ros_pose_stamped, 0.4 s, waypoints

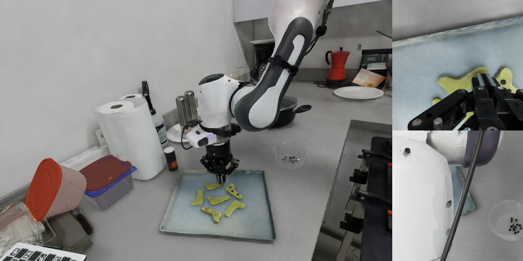R 556 175 30, -1 0 -100, -96 -29 0, 6. Camera 251 594 488, 60 -66 -45, -77 -62 -13
pose: {position: {x: 0.5560, y: 0.1747, z: 0.0296}, orientation: {x: -0.804, y: 0.595, z: 0.004, w: 0.000}}
gripper: {position: 0.0062}

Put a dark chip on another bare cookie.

pose: {position: {x: 0.5589, y: 0.1799, z: 0.0229}, orientation: {x: -0.803, y: 0.596, z: 0.002, w: -0.001}}
gripper: {position: 0.0001}
